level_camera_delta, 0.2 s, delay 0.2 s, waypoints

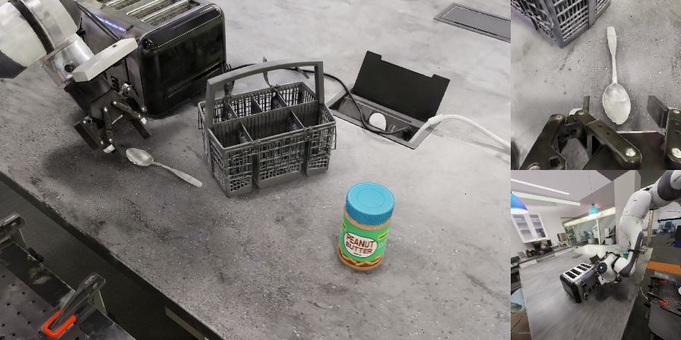R -231 666 823, 56 77 -31, -49 0 -87, 74. Camera 699, 0 66 75, 100 0 0

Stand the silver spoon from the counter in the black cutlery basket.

R507515497500501501501
